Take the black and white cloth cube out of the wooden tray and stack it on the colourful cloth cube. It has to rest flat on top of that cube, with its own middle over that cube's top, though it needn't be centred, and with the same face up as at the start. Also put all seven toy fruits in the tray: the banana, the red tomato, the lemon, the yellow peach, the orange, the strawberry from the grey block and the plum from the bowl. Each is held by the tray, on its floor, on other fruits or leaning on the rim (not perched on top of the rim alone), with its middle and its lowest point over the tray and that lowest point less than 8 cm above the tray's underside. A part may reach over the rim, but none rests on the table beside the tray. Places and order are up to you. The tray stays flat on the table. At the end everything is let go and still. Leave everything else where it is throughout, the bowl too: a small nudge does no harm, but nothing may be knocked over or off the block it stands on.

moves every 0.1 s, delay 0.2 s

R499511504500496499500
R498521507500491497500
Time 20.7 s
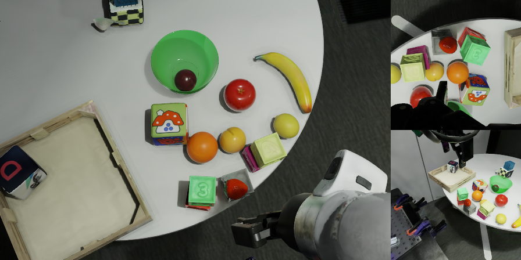C574 R523681273473595517407479469088e545584148

R496534512500484495500
R495544517500479494500
R497536515500483495500
R498537517500482494492
R499536518500479493492
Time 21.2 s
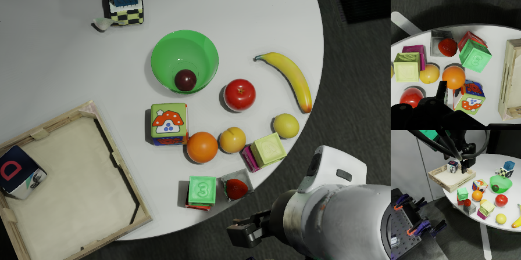C574 R521691274475596513412483455088e544582156

R498537521500476493490
R499539522500475492500
R499540523500475492493
R499540523500474492500
R499540524500474492493
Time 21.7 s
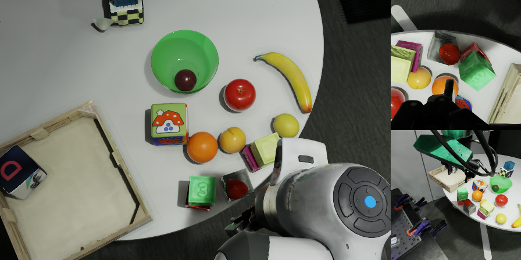C574 R519706278481598506429491430074e539579174

R499540524500474491500
R499540525500474491500
R499541525500474491500
R500543525500474491500
R500542524501476491500
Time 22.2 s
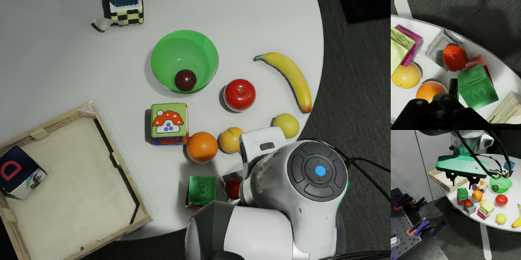C574 R518719283488599501452495412069e529580190

R501533521501481493500
R499529519501484494500
R498524518501487496500
R498521517501489497500
R498518515501490497500
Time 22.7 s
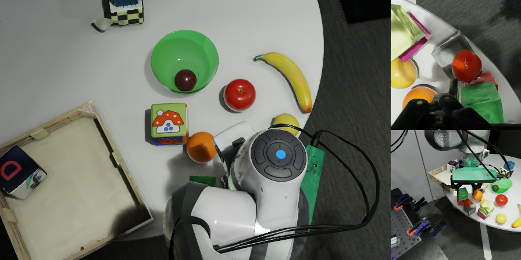C574 R518731287496600499474498403069e517584204

R499514513500493498500
R500512512501494499500
R500510512501495499500
R500510512501495499500
R499510511501495499500
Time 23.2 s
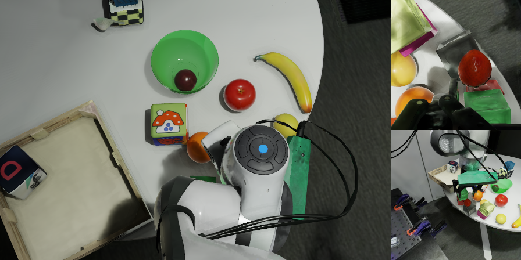C574 R517736289499600499483499401069e512587209

R499510511501495499500
R499508510501497500500
R500505509
R500503509
R500501508
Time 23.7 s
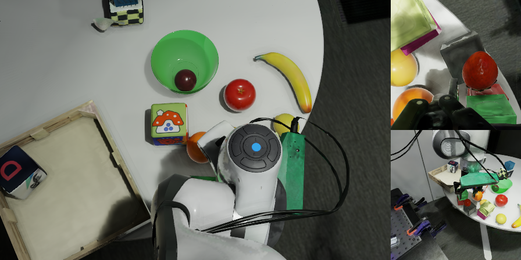C574 R517739291501600499488499401069e510589212

R500500508
R499500507
R500501506
R500501504
R500501502
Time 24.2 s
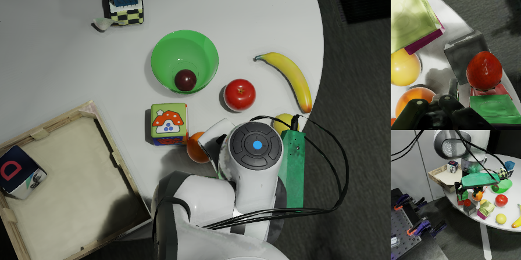C574 R517739292500600500488500401069e510589213

hold
hold
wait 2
R501505497
R502510495
R502519497
